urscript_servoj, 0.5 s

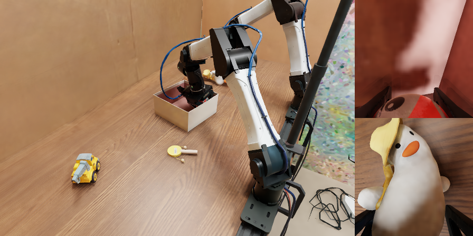R joints -21 117 83 -48 -13 -11, 397 -362 51, 19 16 -97, -13 -97 -19, 75. L joints -36 138 110 -67 16 -25, 334 -47 26, -22 -18 -96, -15 -96 22, 48. Camera -2 675 541, 44 -68 -58, -84 -54 0
servoj([-0.3691, 2.0494, 1.4475, -0.8451, -0.2289, -0.1971]) # right
rq_move(50) # right
servoj([-0.6200, 2.4069, 1.9280, -1.1655, 0.2790, -0.4322]) # left
rq_move(123) # left

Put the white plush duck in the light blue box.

servoj([-0.3608, 2.0450, 1.4319, -0.8343, -0.2297, -0.1948]) # right
rq_move(163) # right
servoj([-0.6187, 2.4014, 1.9183, -1.1549, 0.2716, -0.4428]) # left
rq_move(108) # left
